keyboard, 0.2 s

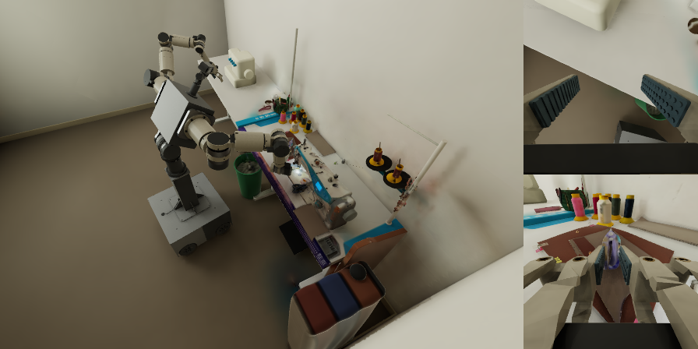R 177 1209 1260, 35 34 87, 93 0 -38, 19. L -347 1045 1888, 27 91 33, 77 0 -64, 76. Base. Head -46 47. Camera 1254, 0 76 65, 100 0 0

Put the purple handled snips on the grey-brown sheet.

R> d1 f5 x19
